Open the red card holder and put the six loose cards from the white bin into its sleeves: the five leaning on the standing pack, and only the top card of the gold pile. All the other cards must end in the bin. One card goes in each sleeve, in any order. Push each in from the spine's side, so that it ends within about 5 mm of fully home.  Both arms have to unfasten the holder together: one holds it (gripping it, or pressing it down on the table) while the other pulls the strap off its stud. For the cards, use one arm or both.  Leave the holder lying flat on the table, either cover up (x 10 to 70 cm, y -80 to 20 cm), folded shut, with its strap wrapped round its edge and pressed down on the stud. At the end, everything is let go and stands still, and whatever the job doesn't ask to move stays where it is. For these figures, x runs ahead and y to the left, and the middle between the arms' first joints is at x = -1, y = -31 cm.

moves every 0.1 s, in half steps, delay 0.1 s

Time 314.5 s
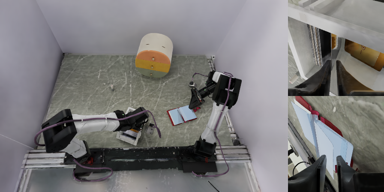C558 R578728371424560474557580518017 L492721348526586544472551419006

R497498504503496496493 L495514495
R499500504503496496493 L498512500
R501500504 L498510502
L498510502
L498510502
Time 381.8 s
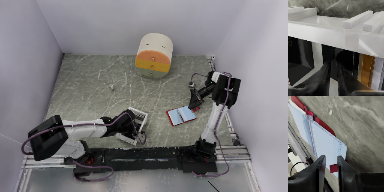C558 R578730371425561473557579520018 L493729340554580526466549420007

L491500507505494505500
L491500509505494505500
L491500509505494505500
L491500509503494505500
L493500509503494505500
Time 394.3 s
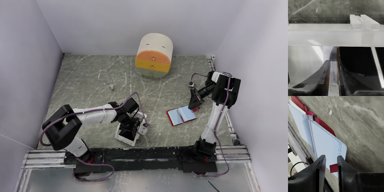C558 R578730371425561473557579520018 L490729331543590491459511409006

L507468537553490485500
L507470535551490485500
L509470534542492486500
L511472536534492487500
L512472540526492488500
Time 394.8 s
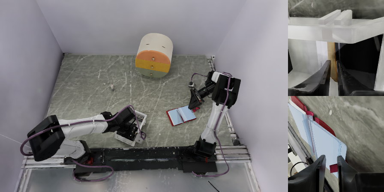C558 R578730371425561473557579520018 L488728330546589505459526412007

L516472541524492487500
L519470539522494487500
L519470537522494487500
L518472533520494487500
L517476525516496488500
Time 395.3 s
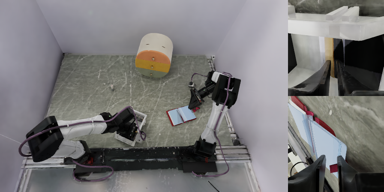C558 R578730371425561473557579520018 L488727333547588511462531413008

L512486516509498493500
L507494509
L504500503
hold
hold
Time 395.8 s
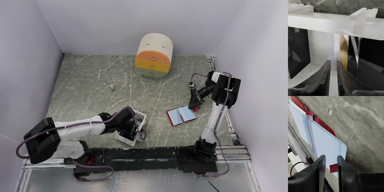C558 R578730371425561473557579520018 L490725336550585517465538414008

hold
L496502487492502503500
L495502477484502502500
L492502471479502503500
L493500465477504503500
L496498471482504501500
L499496476484502500500
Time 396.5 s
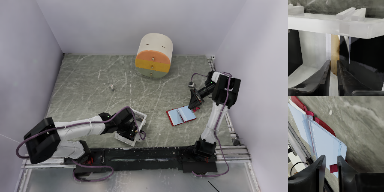C558 R578730371425561473557579520018 L489726332549587511463531413008

L499496478488502500500
L499498476488502500500
L497498475490502501500
L499498480490502499500
L499496482492502499500
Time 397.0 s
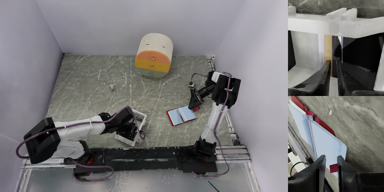C558 R578730371425561473557579520018 L488726331548587508464528411008

L498496484492502499500
L498496484494502499500
L498496484494504499500
L498496484494504499500
L498496486494504499500
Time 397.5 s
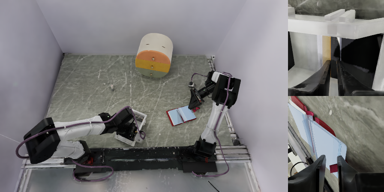C558 R578730371425561473557579520018 L488726330549587507464528411008

L497498490
L499500494
hold
hold
hold
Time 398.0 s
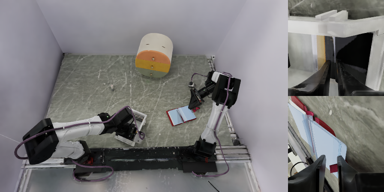C558 R578730371425561473557579520018 L488726328549587504463525411008

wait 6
L500506500
L500512498
L502514502
L503516507
L503518510
L504520515
L503518510
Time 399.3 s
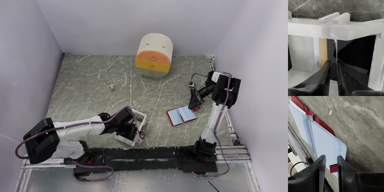C558 R578730371425561473557579520018 L489727329549587504463525411008

L504512517
L507508519
L508508517
L506506513
L505504509
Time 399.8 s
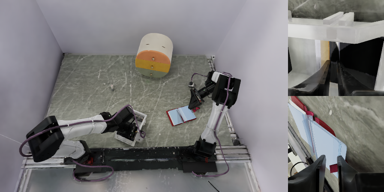C558 R578730371425561473557579520018 L489728330548587504462525411008

L505502509
L505502509
L505502509
L505500509
L505500507
L503500505
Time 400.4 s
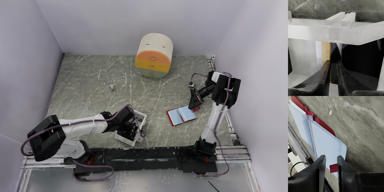C558 R578730371425561473557579520018 L489729331549587504462525411008

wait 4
L495494491
L492490485
L491492478
L488496474
L485506478
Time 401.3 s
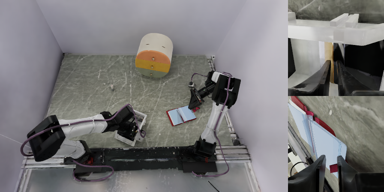C558 R578730371425561473557579520018 L490727331550586505462527411008

L482516483497496506500
L481522491497494508500
L486522498497494506500
L486522498497496506500
L490520501497496506500
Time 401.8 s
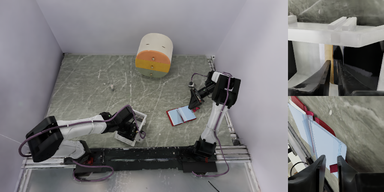C558 R578730371425561473557579520018 L491727331551586505462527412008

L491516505497496506500
L491514505
L493508503
L492508499
L492508499
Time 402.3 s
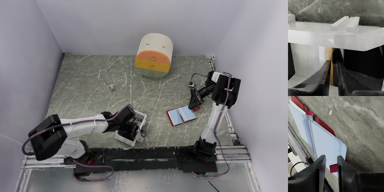C558 R578730371425561473557579520018 L491729332550587504462526411008

L492508499
L492508499
L492506497
L492506497
L492506497
L492506497
L492506497
L492506497
L492506497
L492506497
L492496499
L492488497
L489484492
L488480486
L487478480
L489478476
L497476477
L501482482
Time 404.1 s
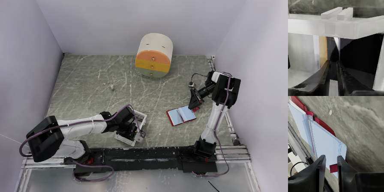C558 R578730371425561473557579520018 L488728330547588505463525410008

L502488486
L503494490
L503494492
L505496493501502494500
L507496493501502494500
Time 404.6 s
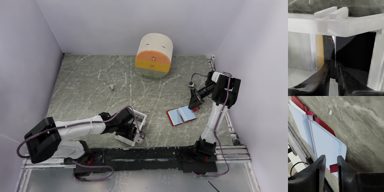C558 R578730371425561473557579520018 L487728329546589505463524410008

L507498493501502494500
L507500493501502494500
L507500493501502494500
L507498493501502494500
L505498491
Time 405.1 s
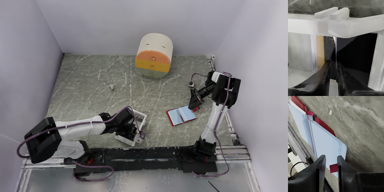C558 R578730371425561473557579520018 L487728329547588505463525410008

L505498491
L505498491
L503498490
L503498490
L503498492
